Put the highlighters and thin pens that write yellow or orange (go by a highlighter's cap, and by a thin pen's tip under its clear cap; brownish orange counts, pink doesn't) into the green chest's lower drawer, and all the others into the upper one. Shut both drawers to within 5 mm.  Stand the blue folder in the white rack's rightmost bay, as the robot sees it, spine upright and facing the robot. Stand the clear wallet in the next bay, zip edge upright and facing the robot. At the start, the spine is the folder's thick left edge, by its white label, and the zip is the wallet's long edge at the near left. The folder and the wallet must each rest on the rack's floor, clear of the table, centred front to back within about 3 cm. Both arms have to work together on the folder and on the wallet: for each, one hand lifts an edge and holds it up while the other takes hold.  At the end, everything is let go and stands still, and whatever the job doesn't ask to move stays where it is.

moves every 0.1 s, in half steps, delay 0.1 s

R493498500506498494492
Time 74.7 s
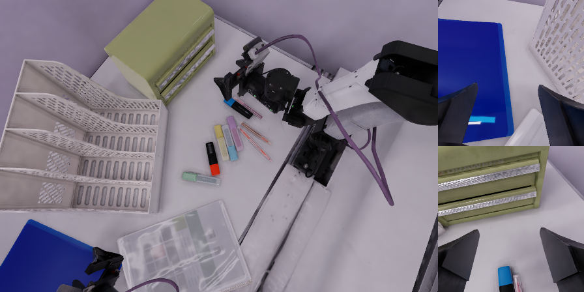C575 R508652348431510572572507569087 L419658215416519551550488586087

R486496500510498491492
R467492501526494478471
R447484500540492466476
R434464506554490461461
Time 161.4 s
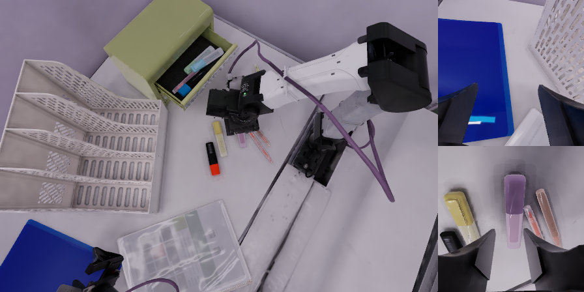C575 R519677308494597524598502519041 L419658215416519551550488586087

R502528511
R503528508
R502528506
R502526506
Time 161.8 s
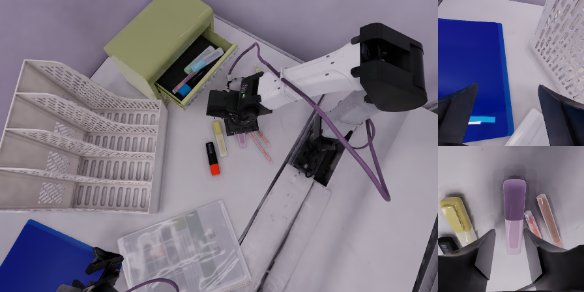C575 R519679309494597524598501519041 L419658215416519551550488586087

R502526506
R502526506
R500500500500500500500
hold
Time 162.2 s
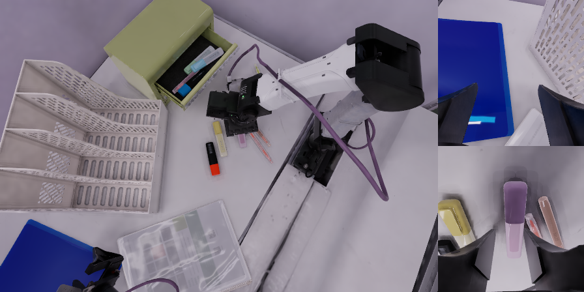C575 R519681309494597524598501519041 L419658215416519551550488586087

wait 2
R499502503500502500460
R499500503500502500460
R499500503500502500474
R499500503500502500479
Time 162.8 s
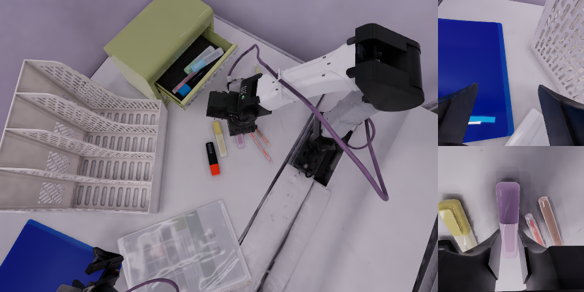C575 R519681309494597524598501519022 L419658215416519551550488586087

R501500502500502500479
R501502502500502500479
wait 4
R501490502
R500478500
R497446499500504500490
R494414502499506503490
R472378516498526511490
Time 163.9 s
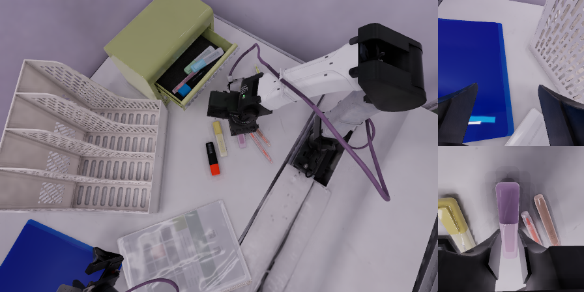C575 R520679309495597524598500519022 L419658215416519551550488586087

R458358531498544518490
R458354541495560521490
R464356543492568517490
R463368545490570517490
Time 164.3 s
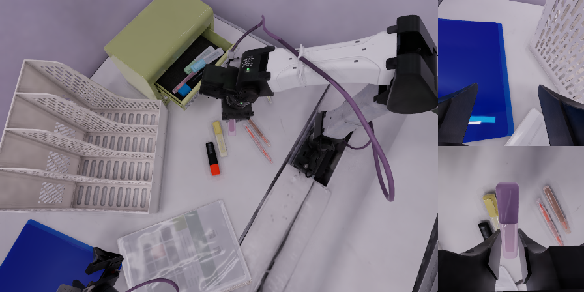C575 R511659314489596526599512501022 L419658215416519551550488586087

R458376545490572517490
R445404554488566515490
R437428560488560511490
R420454571488552511490
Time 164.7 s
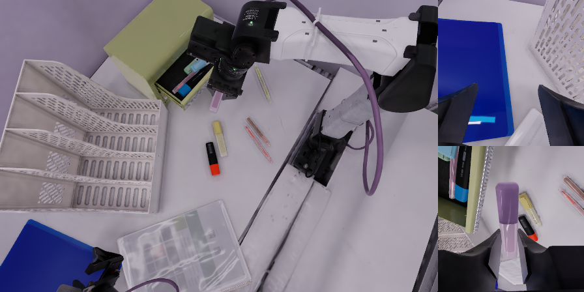C575 R502639324485595529592524469022 L419658215416519551550488586087

R407468580489548512490
R406486575492542513490
R411500568492536513490
R437526543492524510490
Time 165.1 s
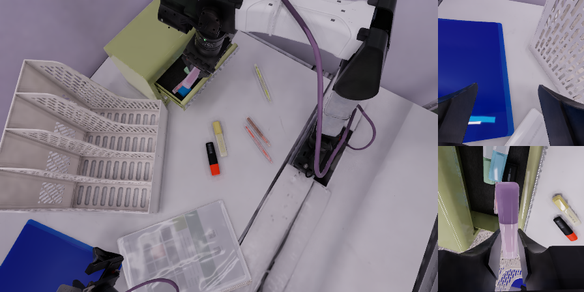C575 R487635337487594531581528448022 L419658215416519551550488586087

R457544526493516507490
R471558515494508506490
R473568511496506505490
R473570511496504505490
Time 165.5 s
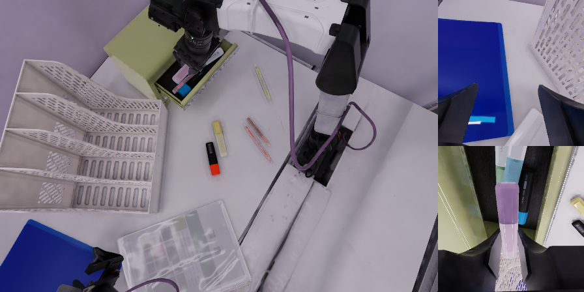C575 R482641342488594531577529442022 L419658215416519551550488586087

R470564513496502505490
R470550513497502507490
R472540512497502507490
R478532507496502505490
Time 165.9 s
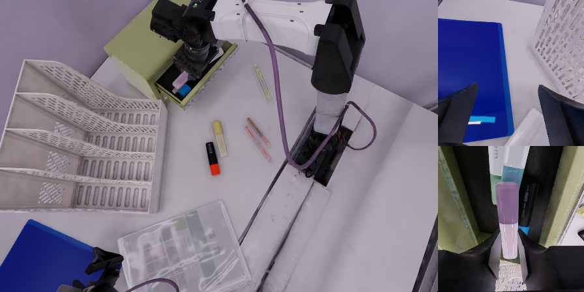C575 R480649343488594531576529442022 L419658215416519551550488586087

R482526505495502503490
R487522502494502502514
R490522500494500502509
R493522497493500500508
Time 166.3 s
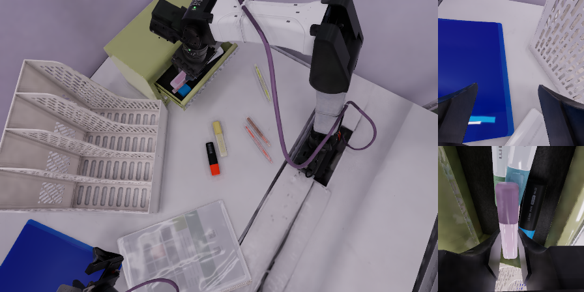C575 R479650344486594532575531442027 L419658215416519551550488586087

R493518497493500500500
R493516497493502500500
R493514497493502500500
R493514497493500500500
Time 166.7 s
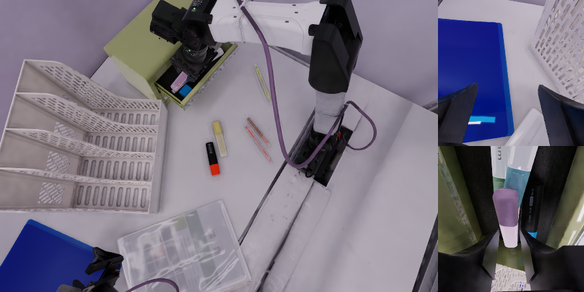C575 R479651344486594531575531442031 L419658215416519551550488586087

R493514497
R493514497
R493514497
R492514496
R492514496
R492514496
R492514496
R492514496
R493510497
R494504499
R497496499
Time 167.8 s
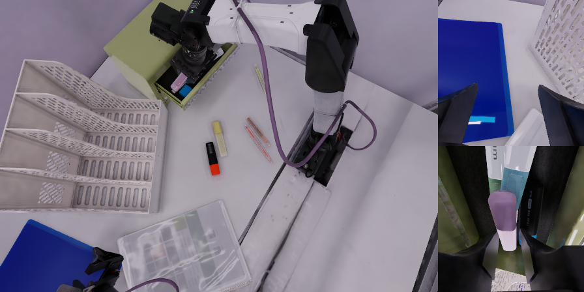C575 R478653344487595529576529441031 L419658215416519551550488586087

R497496499
R497496499
R497496499
R498496501
R498496501
R498496501
R498496501
R498496501
hold
R498496501
R498496501
R498496501
R498496501
hold
R502486499
R503476498
R510448491
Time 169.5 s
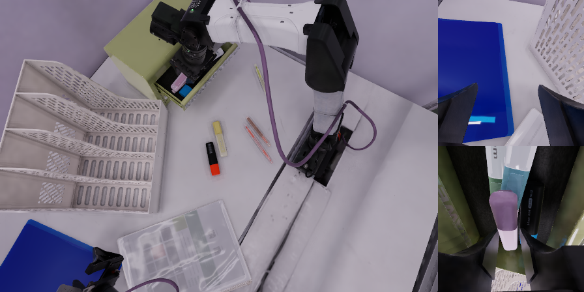C575 R478653344486595528575529441031 L419658215416519551550488586087

R519424485
R529404468504496502500
R536394454505490504500
R548418421514474510489
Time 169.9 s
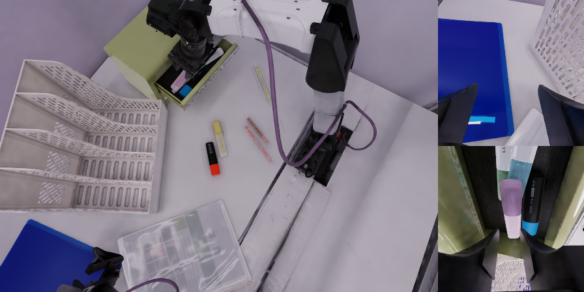C575 R479646343486595528575529441031 L419658215416519551550488586087

R548440393520458515489
R552474373527444518484
R544496376531440520491
R533504398533440524489
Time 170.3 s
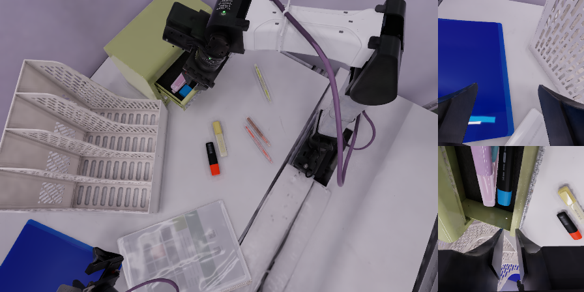C575 R488638326475592530583536458015 L419658215416519551550488586087

R527506412533440528495
R530504429538452535492
R534504443544466543500
R539502461549482551500
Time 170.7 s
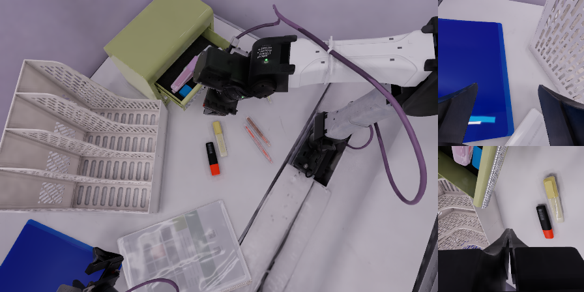C575 R496642310457585531587548487000 L419658215416519551550488586087

R539502479551494557500
R533500509551504562500
R527498533551510565500
R515498562534520564500
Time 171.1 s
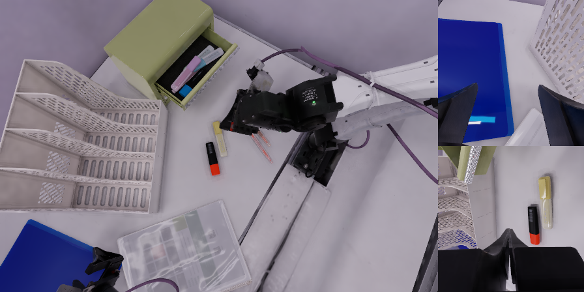C575 R506647304437566542574567506000 L419658215416519551550488586087

R508496579517526561500
R492494599497530560500
R482496613483530557500
R475498599480520552500
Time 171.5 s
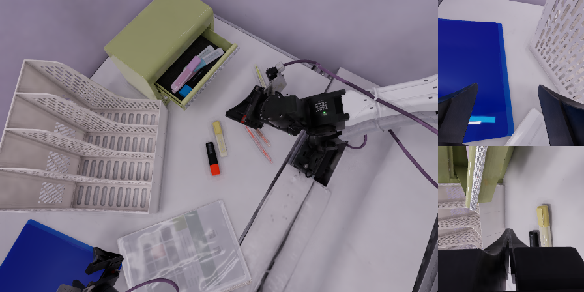C575 R509652317431547556557583501000 L419658215416519551550488586087

R469492576479508548500
R466486540485498542500
R469476518490494538500
R475468505496492534500
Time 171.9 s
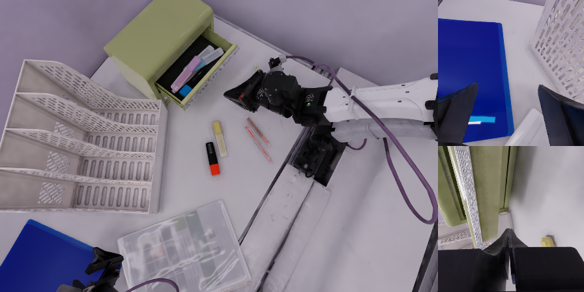C575 R508656332433544560544588484000 L419658215416519551550488586087

R482474502499494527500
R492484506499498520500
R494492506498498516500
R497494507497500514500
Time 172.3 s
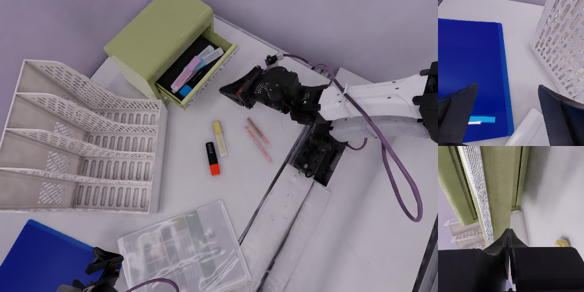C575 R505653334429539558535592482000 L419658215416519551550488586087

R498496508497500514500
R497494507497500514500
R498496508499500513500
R499496506499500513500
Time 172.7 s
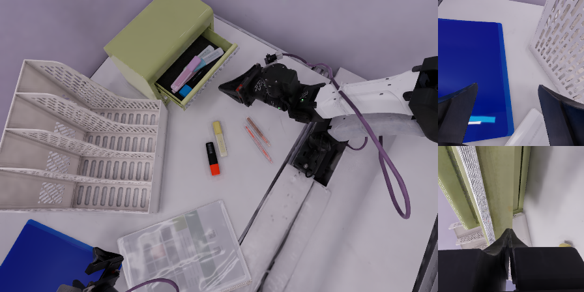C575 R505654336428539558533592479000 L419658215416519551550488586087

R500494507500500514500
R499492503502498513500
R502492499502498511500
R501490494502498511500
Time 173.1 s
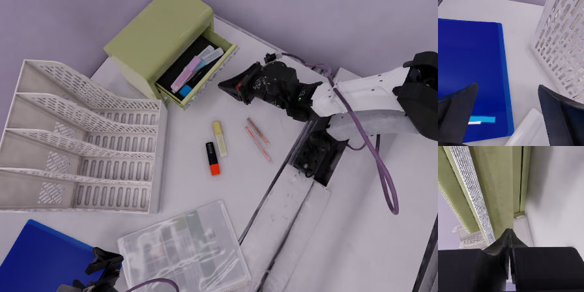C575 R504654338428538558530592477000 L419658215416519551550488586087

R502492492503498508500
R503492493503498508500
R503494493502498506500
R503494493502498506500
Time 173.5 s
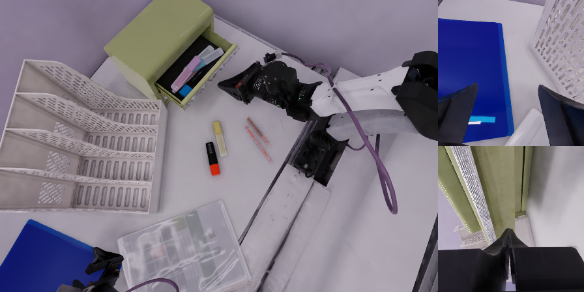C575 R504654338428537558529593477000 L419658215416519551550488586087

R503494493502498506500
R503494493503498505500
R503494493503498505500
R503494493503498505500
R503494493503498505500
R503494493503498505500
R504494495503498505500
R504494495503500505500
R501490497503500505500
R499490498
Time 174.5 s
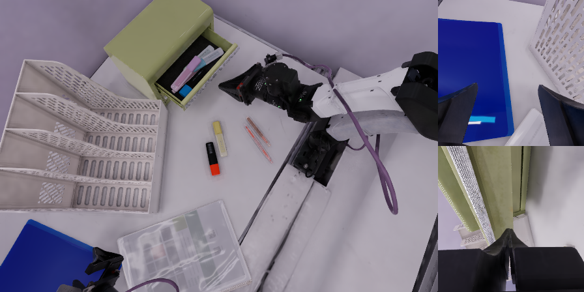C575 R505655338427537558529593477000 L419658215416519551550488586087

R500492500
R500492500
R500494500
R500494500
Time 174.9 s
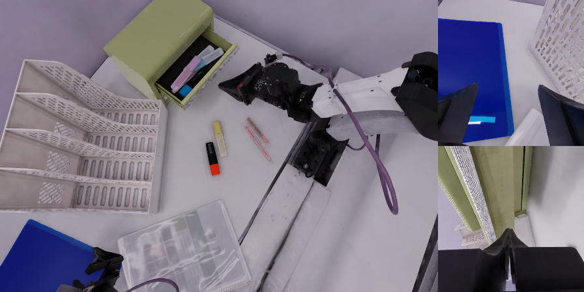C575 R505654338427536558528593477000 L419658215416519551550488586087

R500494500
R500494500
R501494502
R501494502
R494500506
R488504511
R469504526500500500500
R451500538
R433482550501500502500
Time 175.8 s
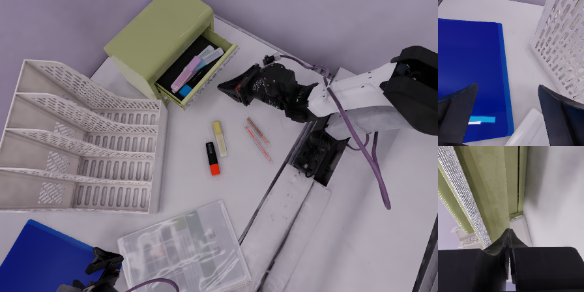C575 R504658339428539557531592476000 L419658215416519551550488586087

R421464558503498505500
R423462557503498505500
R427472556501498502500
R427476556
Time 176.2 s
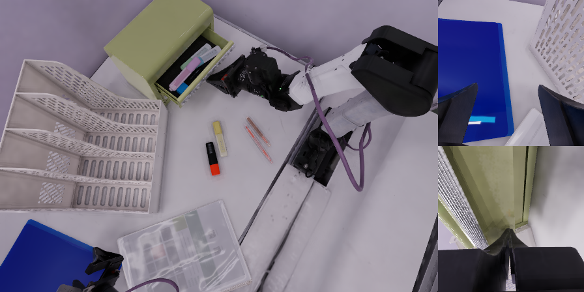C575 R494657346429541557532591474000 L419658215416519551550488586087

R425478558500498500500
R430480554502498499500
R434480552501498497500
R447482543
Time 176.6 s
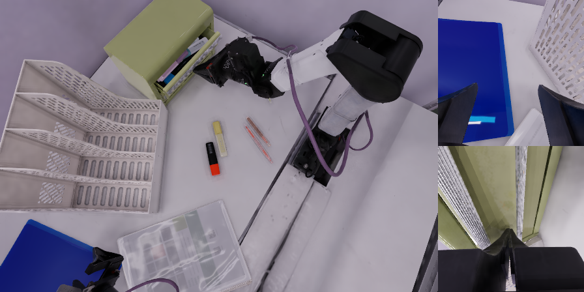C575 R484656354429543556533590472000 L419658215416519551550488586087

R455484537
R464488529502500499500
R466490528
R472490523
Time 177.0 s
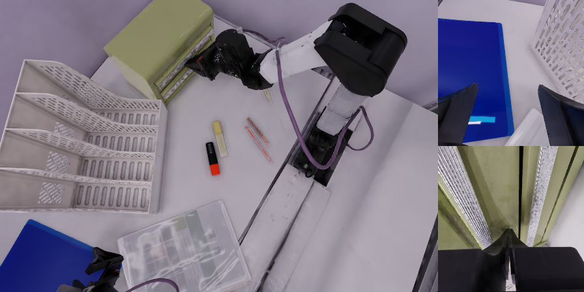C575 R478656358429544555534590472000 L419658215416519551550488586087

R476490521502500499500
R484490516
R486490515
R487490513
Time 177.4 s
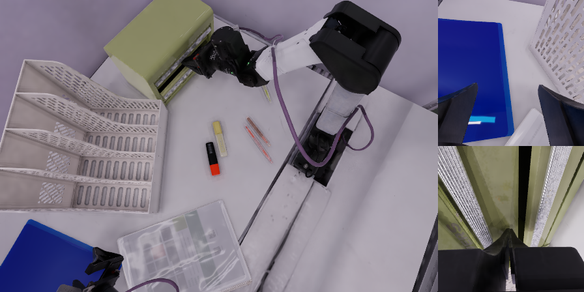C575 R476656359430545555535589471000 L419658215416519551550488586087

R487488513
R487488513
R487488513
R487488513
R487488513
R487488513
R490488514
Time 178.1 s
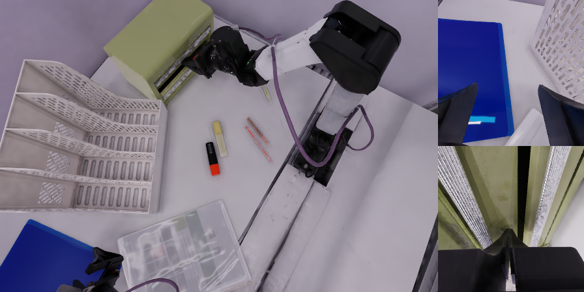C575 R476656359430546554535589471000 L419658215416519551550488586087

R492488513
R495488511
R497488509
R497488509
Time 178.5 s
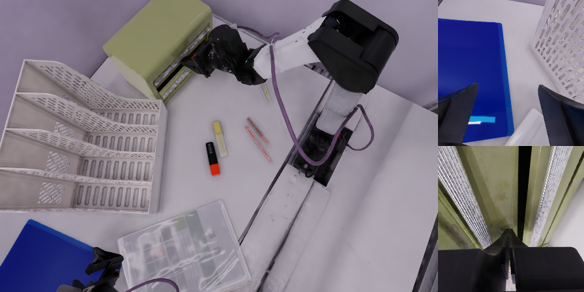C575 R475656360430546554536589471000 L419658215416519551550488586087

R497488509
R497488509
R497488507
R497488507
R497488507
R506488501
R514488495
R533490478
R554490461
R550500438505502504520
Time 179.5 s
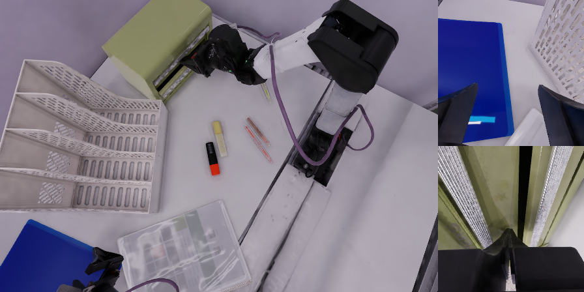C575 R476656359430546554536589471000 L419658215416519551550488586087

R534510422506502506520
R504522420508502512531
R486532418509500513514
R488528443507504514509
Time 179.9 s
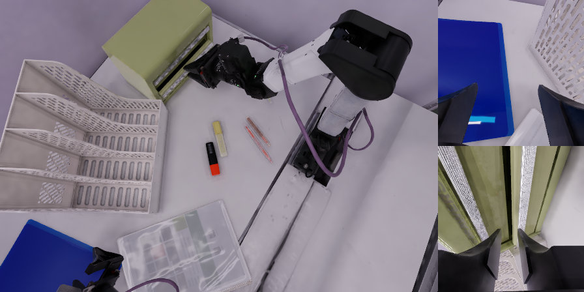C575 R479657350428541556533591476028 L419658215416519551550488586087

R497526463506506513500
R507516478505508511500
R509510482504506509500
R509514477503504508500
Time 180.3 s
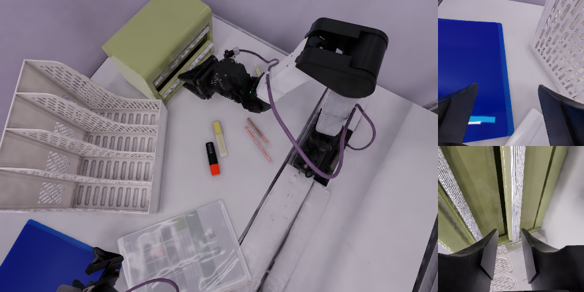C575 R475659345426534558527594480033 L419658215416519551550488586087

R511520473
R513526472499502503500
R514526471501500502500
R514526474501500502500
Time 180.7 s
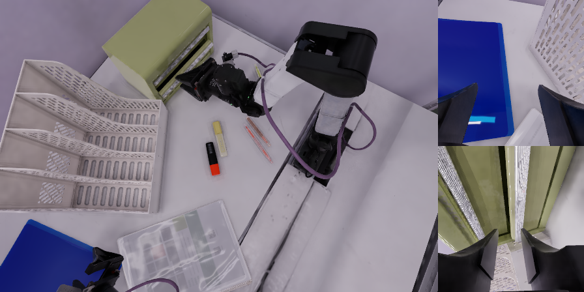C575 R474659344425529560523596482033 L419658215416519551550488586087

R514528471501500502500
R513524472
R513524469501500502500
R515522476
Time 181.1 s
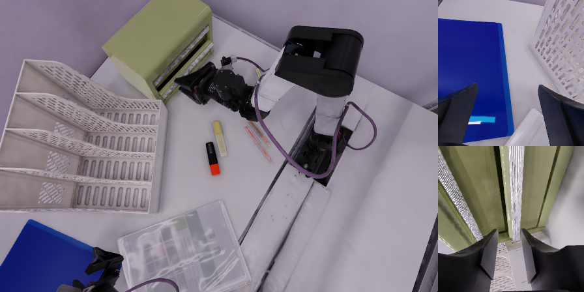C575 R473660342424526560520597484033 L419658215416519551550488586087

R520522479
R522520483
R522520483
R522522483497500495500
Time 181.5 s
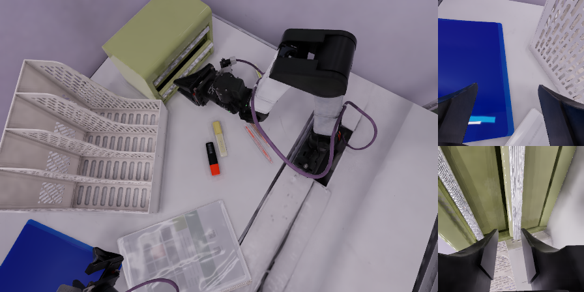C575 R472660341424523561518597485033 L419658215416519551550488586087

R522524483496500493500
R521526481496500493500
R521526481497500492500
R521526481496498493500
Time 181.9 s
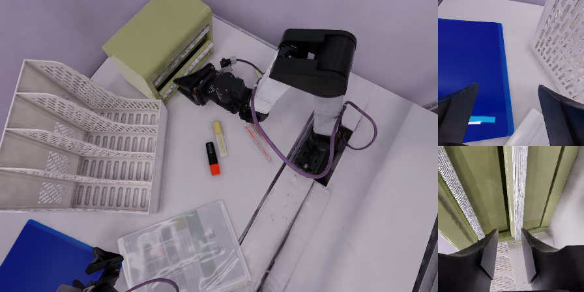C575 R472659341424522561517597486033 L419658215416519551550488586087

R521526481496498493500
R521528481494498492500
R523528480496498491500
R523530480496498491500
R523528480496498491500
R523528480494498492500
R523530480494498492500
R523530480496498491500
R523530480496498491500
R523528480494498492500
R521528481494498492500
R521528481494498492500
R521528481494498492500
R521528481494498492500
R523528480496498491500
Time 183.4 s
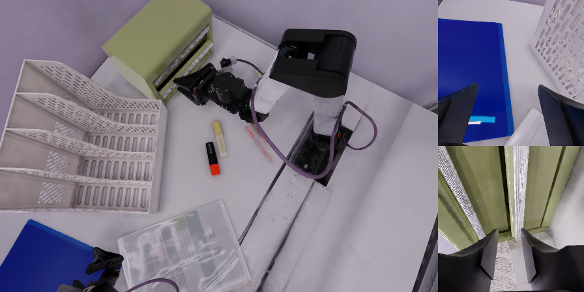C575 R472659341424522561517597486033 L419658215416519551550488586087

R519524482496498493500
R510512486
R504504492
R504504492
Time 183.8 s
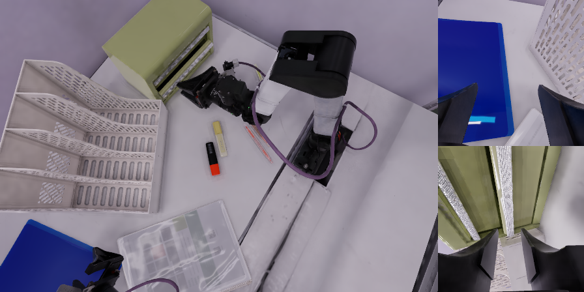C575 R474662340424525561520597484033 L419658215416519551550488586087

R490504500
R477506506
R476504507
R469502511
R470502513
R473504513499502498500
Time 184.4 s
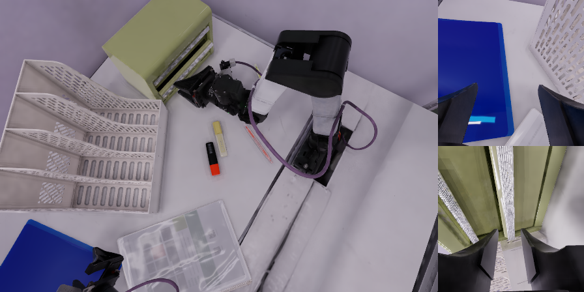C575 R471662341424525561519597484033 L419658215416519551550488586087

R476506514
R480506513
R481504515
R481502515
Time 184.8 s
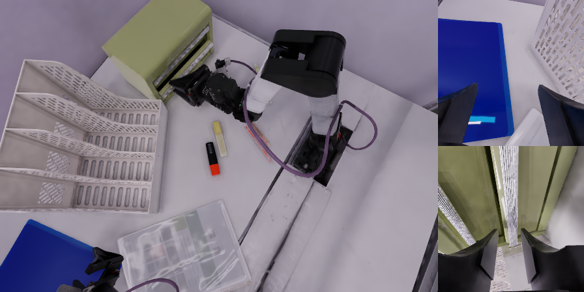C575 R468662342424525561519597484033 L419658215416519551550488586087

R481504515
R486504515
R489504512
R492504510
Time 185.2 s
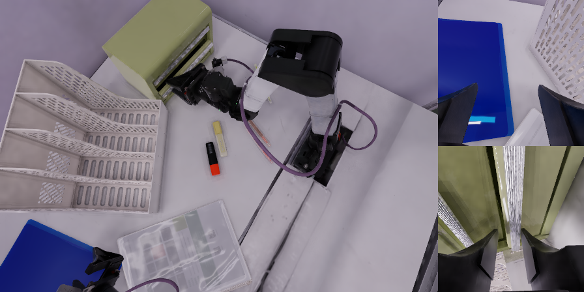C575 R466662343425525561519597484033 L419658215416519551550488586087

R493504507
R494502506
R494502506
R494502506499498498467
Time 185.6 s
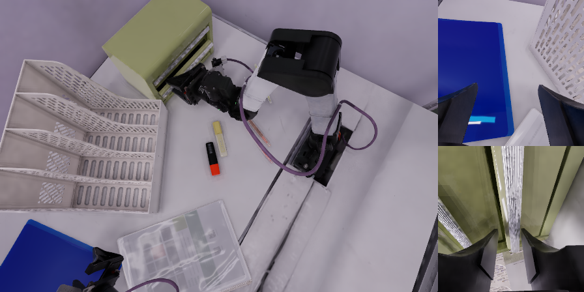C575 R466663343425525561520597484033 L419658215416519551550488586087

R494502506499498498467
R494496506500498500480
R493494507500500500481
R493496507500500500481
R493496507
R494496506
R493494507
R493494507
R493496507
R493494507
R494496506
R493494507
R493494507
R493496507
R493496507
R493494507
R493494507
R494496506
R493496507
R493496507
R493494507
R493494507
R493494507
R494494506
R494496506
R494496506
R494496506
R494494506
R494494506
R494496506
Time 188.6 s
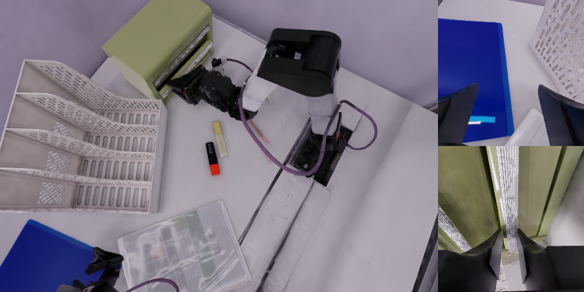C575 R466664343425526561521596484021 L419658215416519551550488586087

R499496503
R503496498
R517496489
R527496479
R546496464
R565498456
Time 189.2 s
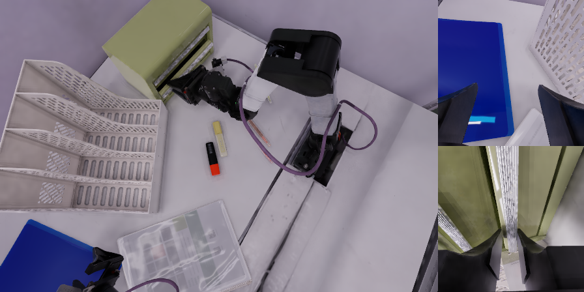C575 R466664343425526560521597484021 L419658215416519551550488586087

R573498448
R575498447
R570498453
R565498456
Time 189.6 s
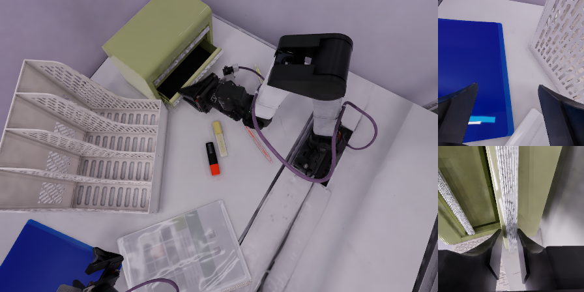C575 R476664336424526560521597484021 L419658215416519551550488586087

R555496463
R548496470
R538496477
R530496484
